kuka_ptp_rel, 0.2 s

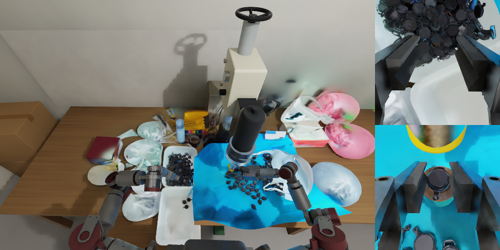R joints 136 -52 -103 -83 75 82 -32, 484 -195 140, 33 65 -68, 89 -45 0, 23. L joints 14 75 -29 -103 -59 105 -66, 432 176 181, 34 -16 -93, -43 -90 0, 36. Camera -53 62 1222, 66 3 -75, 3 -100 -1

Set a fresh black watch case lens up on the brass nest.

R: PTP_REL {A1 0.14, A2 -0.11, A3 -0.08, A4 0.19, A5 -0.10, A6 -0.02, A7 -0.07}
R: GRIP(11.3)
